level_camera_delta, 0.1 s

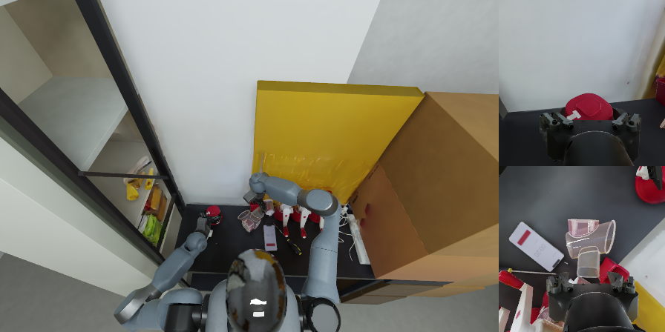R 90 1148 617, 7 100 5, -67 1 75, 76. L -190 1202 626, 15 50 85, 99 0 -17, 89. Camera 1275, 2 77 64, 100 -3 0

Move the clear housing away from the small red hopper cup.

R501518506499505502499 L507500501501501499459
